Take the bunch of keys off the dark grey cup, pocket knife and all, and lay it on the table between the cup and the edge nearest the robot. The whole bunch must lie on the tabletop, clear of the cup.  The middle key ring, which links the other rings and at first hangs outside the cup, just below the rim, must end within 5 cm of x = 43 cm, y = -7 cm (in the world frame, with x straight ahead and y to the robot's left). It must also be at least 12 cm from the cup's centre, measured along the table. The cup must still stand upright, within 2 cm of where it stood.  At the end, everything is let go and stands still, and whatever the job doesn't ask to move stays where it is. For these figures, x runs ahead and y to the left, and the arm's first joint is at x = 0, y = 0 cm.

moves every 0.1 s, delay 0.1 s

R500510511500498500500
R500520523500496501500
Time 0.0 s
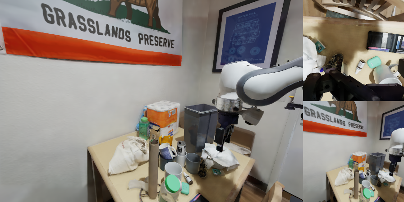C513 R581576362504600500427503432088e655470280

R500524528500495501500
R501529536500495501500
R501531540500494500500
R499529542500494500500
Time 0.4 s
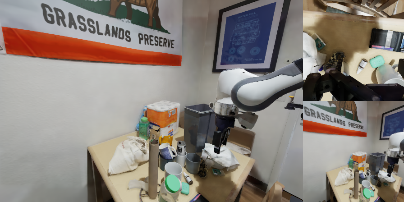C513 R581584369502600500429501430088e651470286

R498530545500493500500
R498530546501493500500
R498530546501493500500
R498530546501493500500
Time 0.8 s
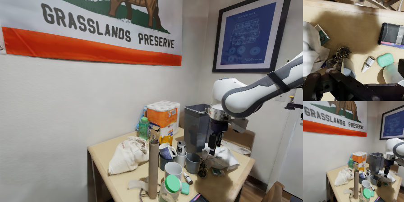C513 R581593379501600500433500426088e644471296

R498530545501493500500
R497528543500494500500
R497521535500495500500
R496517531500495501500
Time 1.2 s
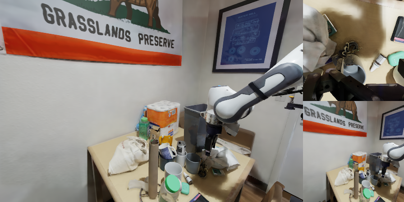C513 R582601389502600499436501423088e638473305

R496514527501496501500
R496512525501496501500
R496510522500497501500
R497509520500497501500
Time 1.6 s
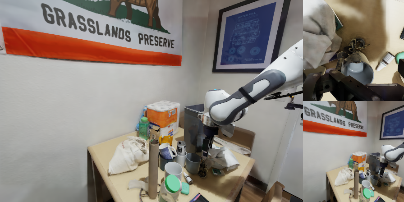C513 R582606395502600500439501421088e635476311

R497507518500497502500
R497507517500498502500
R497506516
R496506515501498502500
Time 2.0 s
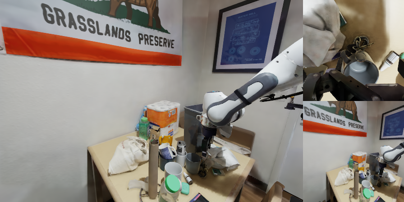C513 R582608398502600499440501420088e633477314

R496505514
R496503511
R497501509
R497500508
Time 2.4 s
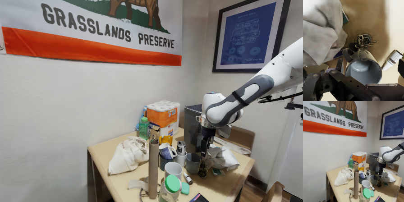C513 R581610399501600500441501419088e632478315

R498499508
R498499507
R499500505
R499500502
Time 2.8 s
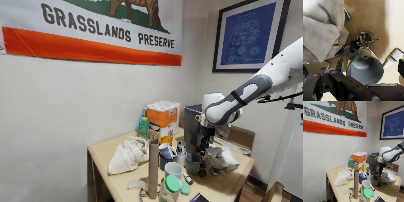C513 R581609401500600500441500419088e632479316

hold
hold
hold
hold
R500513498500499500460
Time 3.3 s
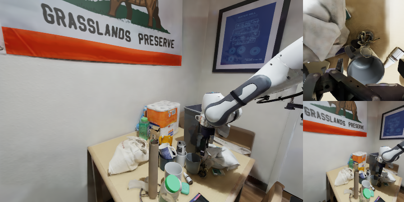C513 R581609401500600500441500419088e632479317

R500523498500499500460
R501527497499499500460
R501529496499499500468
R501526496500500500478
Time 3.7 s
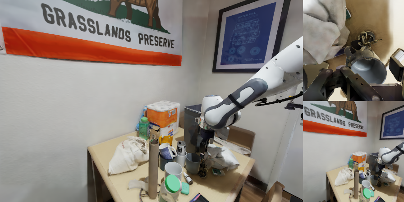C513 R581615401500600500442500418054e630481319

R501521497500500500488
R501517497
R501513496
R501511496
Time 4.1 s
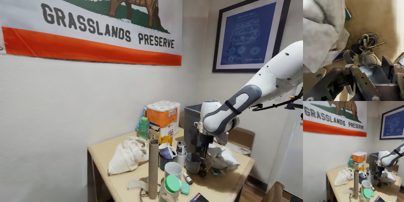C513 R581621402500600500442500418042e628483322

R501510496
R501510496
R500510496
R500508496
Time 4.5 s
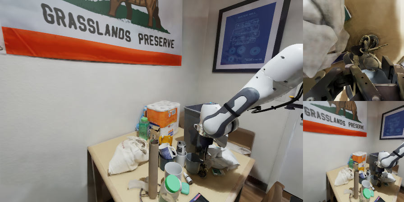C513 R581624402500600500442500419042e627484324

R500505496500499500491
R500502496500499500491
R500500497500500500493
R500500497
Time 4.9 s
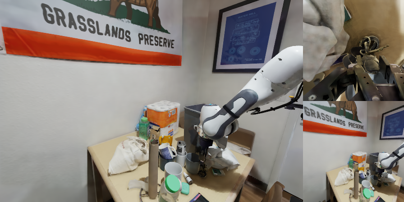C513 R581626401500600500442500418033e627485324

R500500497
R500500497
R500500497
R500500497
R501499497
R501499498
R501499499500500500467
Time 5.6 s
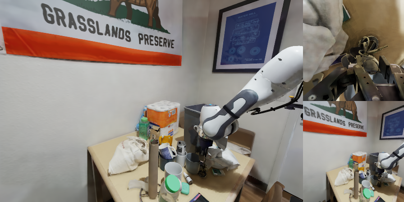C513 R581626401500600500443500418033e626485324

R501498499500500500467
R501498499500500500470
R501498499500500500473
R501498499500500500473
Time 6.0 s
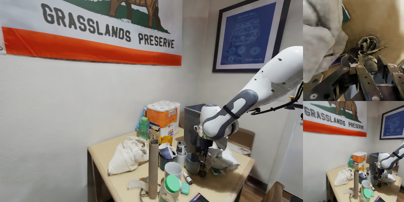C513 R581626401500600500442500418027e627485324

R501498499500500500473
R501498499
R501498499
R501498499
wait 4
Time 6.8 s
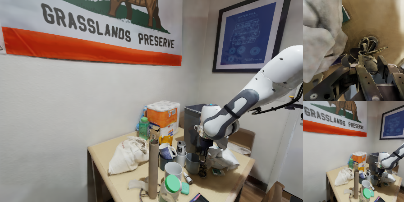C513 R581625400500600500442500418027e627484324

hold
R500489501
R500478501
R500460500500505500490
R501446499499509499490
R502436496499513499490
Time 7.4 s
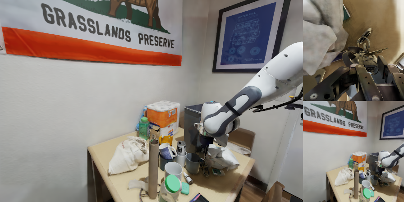C513 R580618401499600501440500420027e630481320

R502432495499515499490
R501448483499516499490
R501466471499516498490
R500498465499515498490
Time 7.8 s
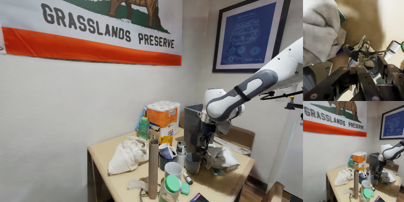C513 R580601399498600501428499430027e635476312

R501522462499514498490
R501530470499512498490
R501538482500508499490
R501542493501504499490
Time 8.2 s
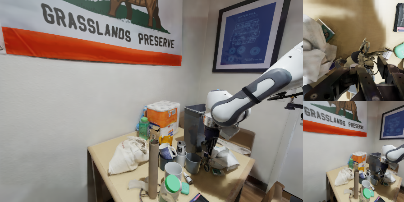C513 R581607388500600499421499439027e636475308

R500538500
R504535506
R510531511
R514527514
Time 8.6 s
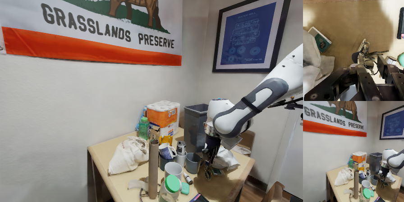C513 R583616386500600499420499440027e634476311

R518525516
R516529512
R513534508
R515536497
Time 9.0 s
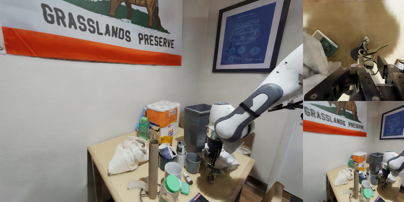C513 R587622388500600500419500442027e633478315

R518532490
R522526486
R523519486
R524516485
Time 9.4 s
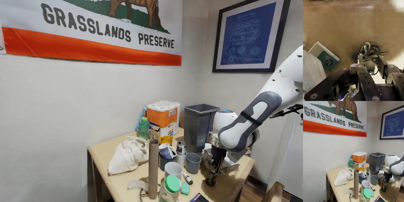C513 R592630383500600500419500441027e632479317

R517511491
R514508493
R512505495
R511504496
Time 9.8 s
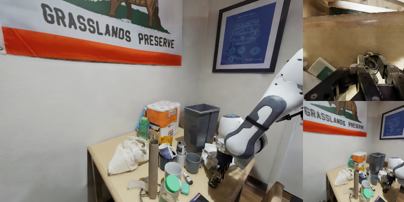C513 R597633379501600500419500441027e632479317

R511503497
R510502497
R510502497
R511503497
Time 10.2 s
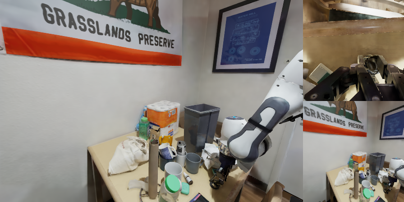C513 R599634378500600500419500441027e633479317

R511504497
R509504498
R507503500
R505503501
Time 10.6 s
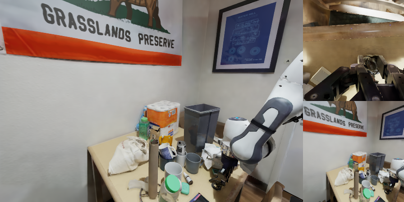C513 R600634376500600500419500441027e634478316

R505503502
R505503502
R504503502
R504503502
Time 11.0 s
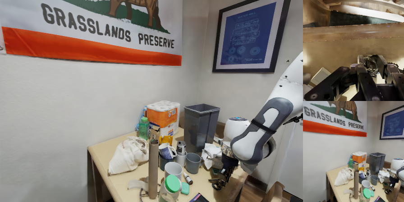C513 R601635377500600500419500441027e634478316

R502503501
R500502501
R498502500
R497502500
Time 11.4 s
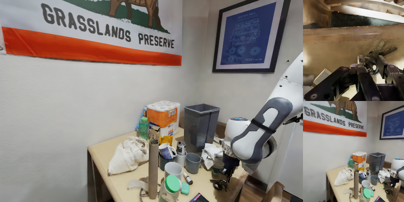C513 R602635377500600500420500441027e634478316

R497502500
R498502501
R499502501
R499502501
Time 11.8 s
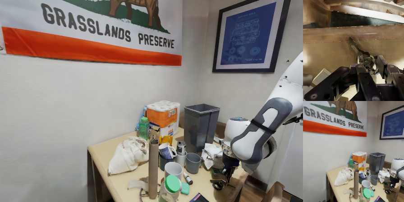C513 R602635377500600500420500440027e633478316

hold
hold
hold
hold
